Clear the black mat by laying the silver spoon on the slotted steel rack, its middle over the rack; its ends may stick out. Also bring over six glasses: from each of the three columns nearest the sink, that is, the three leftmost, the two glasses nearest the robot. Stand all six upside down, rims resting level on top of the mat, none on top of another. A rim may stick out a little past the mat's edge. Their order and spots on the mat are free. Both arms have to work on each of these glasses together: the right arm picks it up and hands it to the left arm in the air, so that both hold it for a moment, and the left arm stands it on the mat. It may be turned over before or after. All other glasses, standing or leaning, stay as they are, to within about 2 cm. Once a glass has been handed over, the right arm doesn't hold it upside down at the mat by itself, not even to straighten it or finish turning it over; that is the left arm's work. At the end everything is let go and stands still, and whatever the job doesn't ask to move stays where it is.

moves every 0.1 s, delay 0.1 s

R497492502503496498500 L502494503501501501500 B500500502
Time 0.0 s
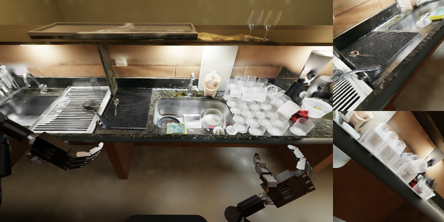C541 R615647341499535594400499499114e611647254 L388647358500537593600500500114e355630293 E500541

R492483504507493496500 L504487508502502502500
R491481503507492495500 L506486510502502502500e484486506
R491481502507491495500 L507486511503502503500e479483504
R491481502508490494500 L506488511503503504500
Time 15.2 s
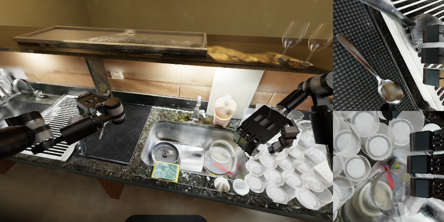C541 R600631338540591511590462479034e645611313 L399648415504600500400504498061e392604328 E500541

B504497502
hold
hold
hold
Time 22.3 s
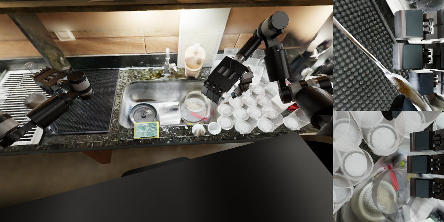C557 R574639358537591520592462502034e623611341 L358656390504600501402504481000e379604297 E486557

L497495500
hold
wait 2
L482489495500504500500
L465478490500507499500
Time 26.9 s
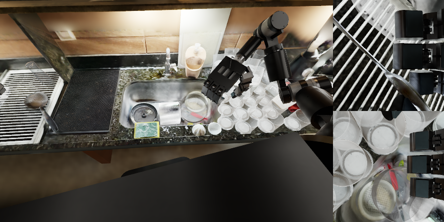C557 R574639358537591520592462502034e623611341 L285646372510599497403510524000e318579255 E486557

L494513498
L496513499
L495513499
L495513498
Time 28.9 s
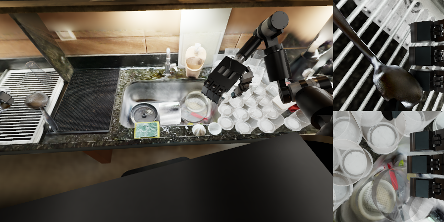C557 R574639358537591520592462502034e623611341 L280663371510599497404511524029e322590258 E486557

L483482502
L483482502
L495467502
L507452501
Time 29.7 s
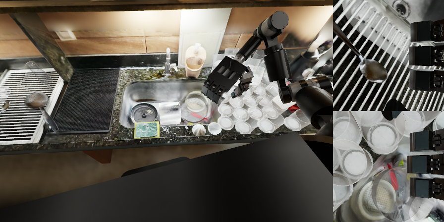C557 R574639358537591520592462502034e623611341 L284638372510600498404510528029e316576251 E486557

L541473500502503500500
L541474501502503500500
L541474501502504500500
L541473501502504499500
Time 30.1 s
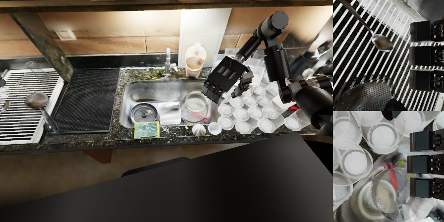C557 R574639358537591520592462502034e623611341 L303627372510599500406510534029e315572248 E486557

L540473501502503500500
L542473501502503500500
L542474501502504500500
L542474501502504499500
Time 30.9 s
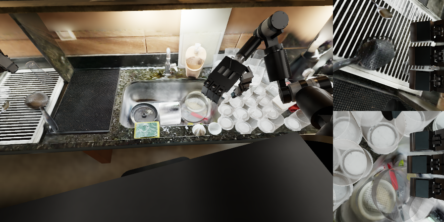C557 R574639358537591520592462502034e623611341 L338604372509599503410507543029e316573253 E486557

L524485501
L506496500e502507503
L500500500e501506501
hold
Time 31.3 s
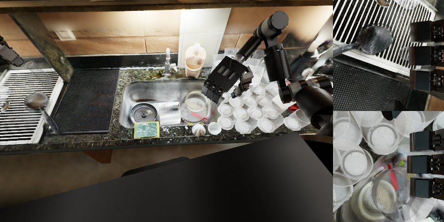C557 R574639358537591520592462502034e623611341 L347598373511599505412507547029e318575258 E486557

hold
hold
hold
hold
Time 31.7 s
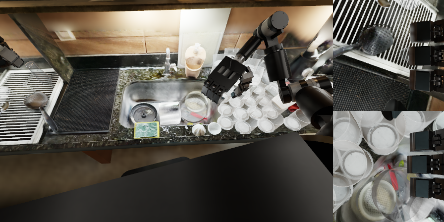C557 R574639358537591520592462502034e623611341 L347599373511599505412507547029e318575258 E486557

hold
Re514493501
Re526484503
Re528480504
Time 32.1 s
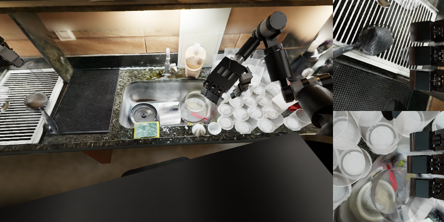C557 R574639358537591520592461503034e626609342 L347599373511599505412507547029e318575258 E486557

Re528477505
R499495502e526476504
R497492504501503504500e521474501
R496492504501503505500e517471497
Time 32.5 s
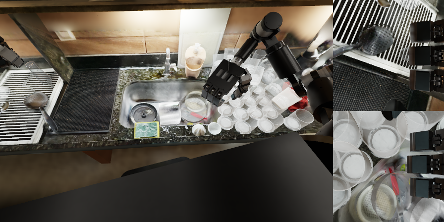C557 R575641357540589521591458505034e633602343 L347599373511599505412507546029e318575257 E486557

R497492502500503504500e514468498
R498496501e512469498
Re509471498 L500503500
R500505501e506473498 L500506500
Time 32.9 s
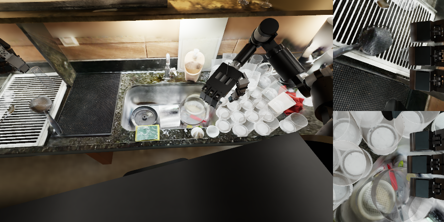C557 R571646358537591521592461504034e633601343 L344605370510599505411507546029e316576254 E486557

R501507500e504475499 L501508499
R501509500e502481499 L501509499
R501510500 L501510499
R501511500 L501510500
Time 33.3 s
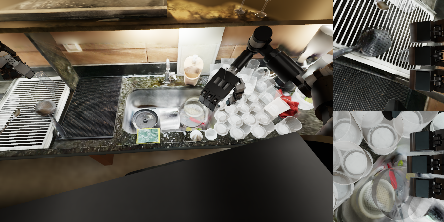C557 R571652360537591520592462503034e635600344 L343612371510599505411506545029e316577255 E486557

R501511500 L501510500
R501508500 L501508500
R501506500 L500505500
R500504500 L500503500
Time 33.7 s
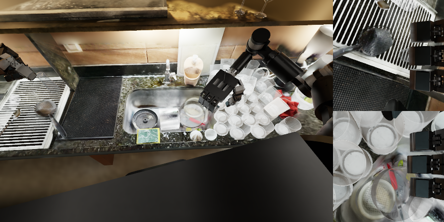C557 R571655360537591521592462503034e635600344 L343615371510599505411507545029e316578255 E486557

hold
hold
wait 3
R498504502
R496509505500499500500
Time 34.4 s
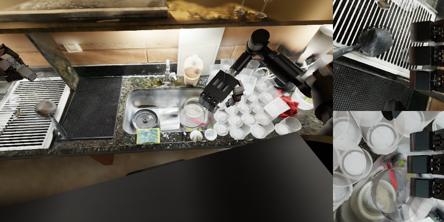C557 R571656360537591521592462503034e635600344 L343615371510599505411507545029e316578255 E486557

R496512504
R497513502e488511499
R498512502e487513497
R498512500
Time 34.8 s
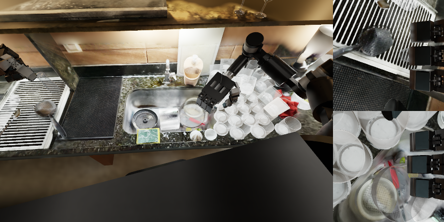C557 R570661362537591521592462503034e631603345 L343615371510599505411507545029e316578255 E486557

R500513499
R500513500
R500513500e490511496
R500513499e488513494
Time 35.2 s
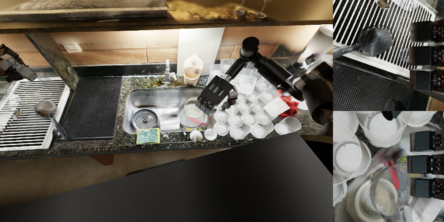C557 R569667362536591521592462503034e629605344 L343615371510599505411507545029e316578255 E486557

R500514498
R500514499
R500513500
R500513499
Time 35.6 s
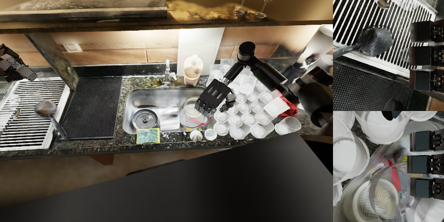C557 R569673362536591521593462503034e625609342 L343615371510599505411507545029e316578255 E486557

R500513499
R500513500e490508497
R500507500e492507497
hold
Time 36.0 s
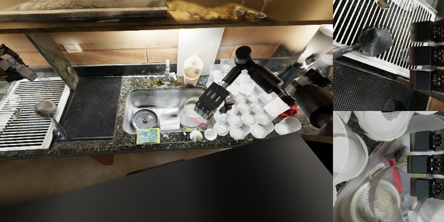C557 R570678362537591521592462503034e623611342 L343615371510599505411507545029e316578255 E486557

R500500501500500499468
R501499502500500499468
R501499503
R501500504
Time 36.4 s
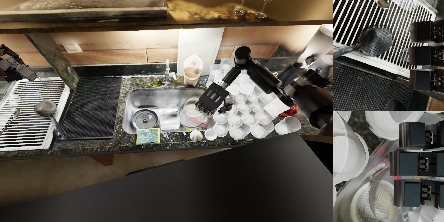C557 R570678363537590521592461503000e622612342 L343615371510599505411507545029e316578255 E486557

R500500502
hold
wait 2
R500494500
R500488500
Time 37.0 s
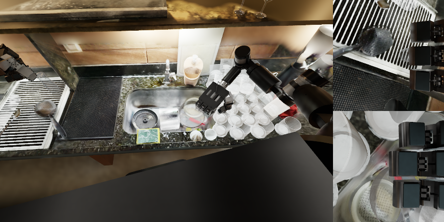C557 R570678363537590521592461503000e621611342 L343615371510599505411507545029e316578255 E486557

R500481500
R501476501e502499499
R500472501e501499499
R500469500
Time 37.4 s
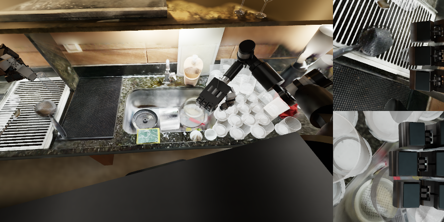C557 R569669363537590521592461503000e623610343 L343615371510599505411507545029e316578255 E486557

R498462500500501501500
R496455500500503501500
R483460500500505500500
R471466500500505500500
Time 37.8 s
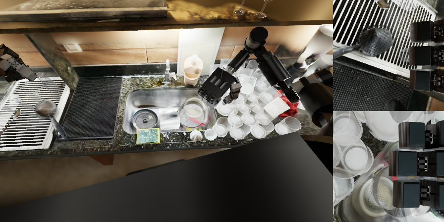C557 R568653363538590519592461500000e624608344 L343615371510599505411507545029e316578255 E486557

R465471499500505500500e478502506
R463475499500505500500e474504506
R461478498500505500500
R461477498500505500500
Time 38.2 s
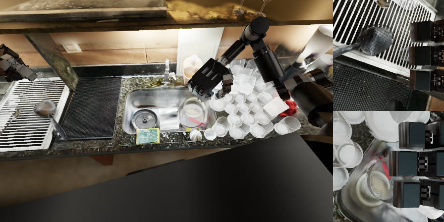C557 R553640362541590515591460493000e617608346 L343615371510599505411507545029e316578255 E486557

R462476499500505500500
R462477499500505500500
R462477498499505500500e465499505
R461476498499505500500e462498504
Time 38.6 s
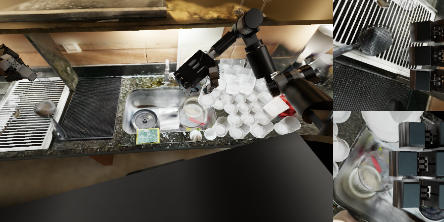C557 R537630362542590510590460486000e606606350 L343615371510599505411507545029e316578255 E486557

R460476498500505500500
R460476498500505500500
R472485499500504500500
R483494499e478501497
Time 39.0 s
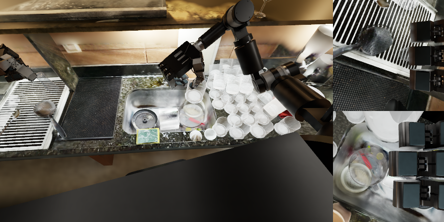C557 R520620361542590506589460480000e593604352 L343615371510599505411507545029e316578255 E486557

R488497500500501500500e478503495
R487498498499501500500
R486499499500502500500
R487499499
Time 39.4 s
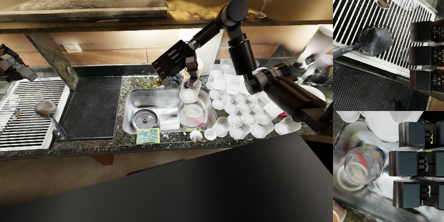C557 R515620360543590505588459478000e586604351 L343615371510599505411507545029e316578255 E486557

R487500499500502499500e484501496
R487500499e481501494
R487500499499502500500
R487499499
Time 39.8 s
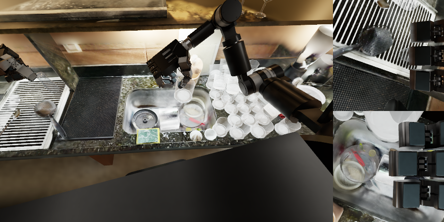C557 R509620360543590504588459475000e580604350 L343615371510599505411507545029e316578255 E486557

R486499499
R486499499500502500500
R487499499e484501494
R487499500500502500500e482500493
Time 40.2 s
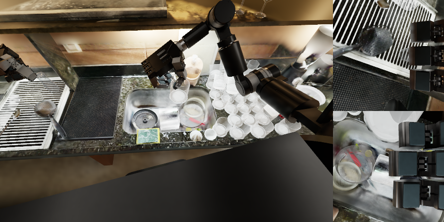C557 R504620360544590503587459473000e576604349 L343615371510599505411507545029e316578255 E486557

R486497498
R488497499499501500500
R479489499499503499500
R468481498500505499500
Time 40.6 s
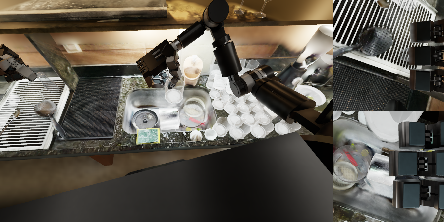C557 R498619360544590501586458471000e569602347 L343615371510599505411507545029e316578255 E486557

R463477497500504500500e468480496
R463476498e460476491
R479486498
R494495498
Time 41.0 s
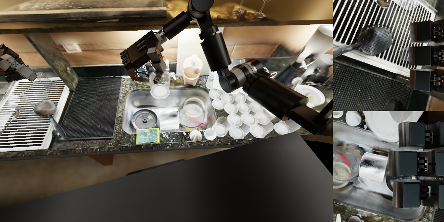C557 R483610359544590498585458468000e557595346 L343615371510599505411507545029e316578255 E486557

hold
hold
hold
hold
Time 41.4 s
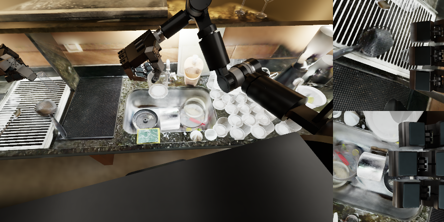C557 R482609359544590498585458467000e556594345 L343615371510599505411507545029e316578255 E486557

L506500499501500497500
L512501498503500493500
L511501498503500493500
L511500497503500494500
L512500497503500493500
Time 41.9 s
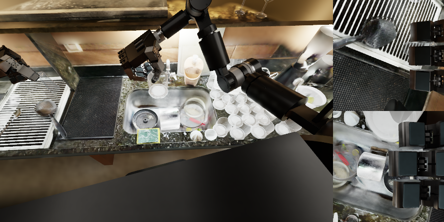C557 R482609359544590498585458467000e556594345 L347616371519598509412513546029e317578255 E486557

L512501498503500493500
L512501498503500493500
L512501497503500493500
L513501497503500493500
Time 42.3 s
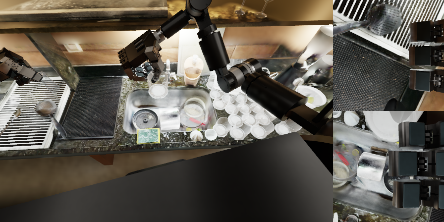C557 R483609359544590498585458467000e556594345 L353616370530594514414520546029e317579255 E486557

L512501498503500493500
L512501498503500493500
L513500498504500493500
L514500497504500493500
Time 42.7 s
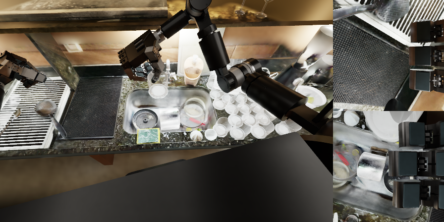C557 R483609359544590498585458467000e556594345 L358616369540590519416527548029e317581255 E486557

L513501497503500493500
L512501498503500493540
L512501498503500493540
L513501497503500492540e502500503
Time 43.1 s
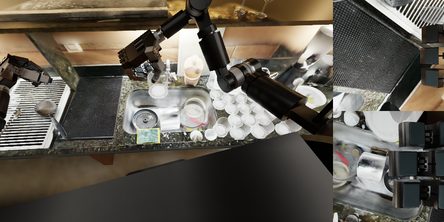C557 R483609359544590498585458467000e556594345 L364616368550583524420534549064e318583255 E486557

L513501497503500493540e502500503
L513499498503500493523
L513499498504500492508
L513501498504500493500
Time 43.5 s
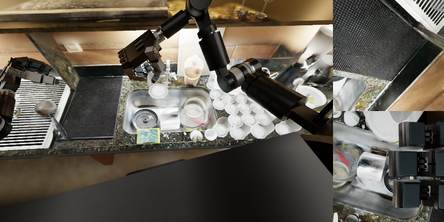C557 R483609359544590498585458467000e556594345 L370616367560575528424541551114e319584257 E486557

L513501498503501494500
L513501498503501493500
L513501498503500492500
L513501497503500492500
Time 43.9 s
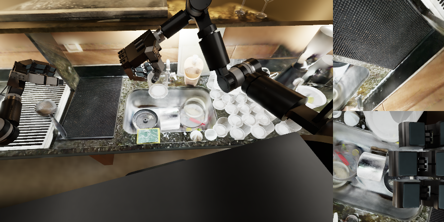C557 R483609359544590498585458467000e556594345 L375616366568566531430546554114e321588258 E486557

L512501497503500493500
L513501498503500493500
L514500498503500493500e506506507
L514501497503500493500e506505507
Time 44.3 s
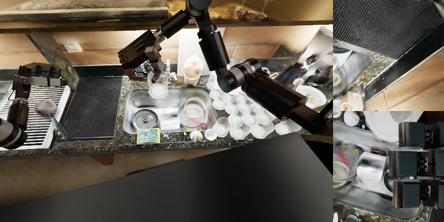C557 R482609359544590498585458467000e556594345 L382617365575556534436552557114e323592259 E486557

L513500498504500493500
L513500498504500493500
L514501498503500493500
L513501498503500492500
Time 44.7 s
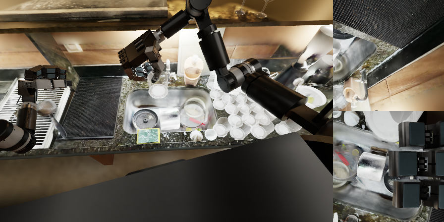C557 R483609359544590498585458467000e556594345 L388617364581545537442555560114e326596261 E486557

L512501498503500492500
L513501498503500493500
L514500497503500493500
L514500497504500493500e509507506
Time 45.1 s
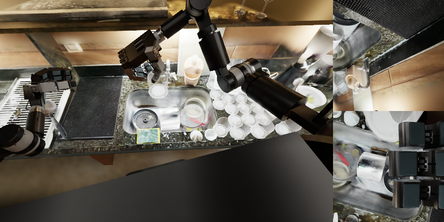C557 R483609359544590498585458467000e556594345 L393617363586534539449559563114e330601262 E486557

L513501498504500493500e509506507
L513500498503500493500
L513500498503500492500
L514501498503500492500
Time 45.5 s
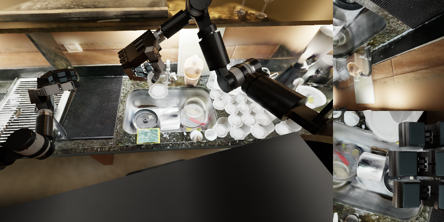C557 R483609359544590498585458467000e556594345 L399617362589521541455561566114e334605264 E486557

L513501498503500493500
L513500498503500493500
L514500498503500493500
L514501497504500492500
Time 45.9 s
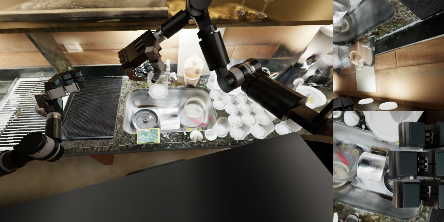C557 R483609359544590498585458467000e556594345 L405617361591509541463562569114e340611264 E486557

L513501497504500493500
L513501498503500493500
L513500498503500492500
L514500498503500493500
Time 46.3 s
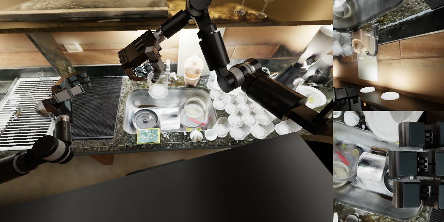C557 R483609359544590498585458467000e556594345 L410618360591496542470562572114e346616264 E486557

L514501498503500493500
L513500497504500493500
L514500497504500493500e515508501
L514501498503501492500e516508502
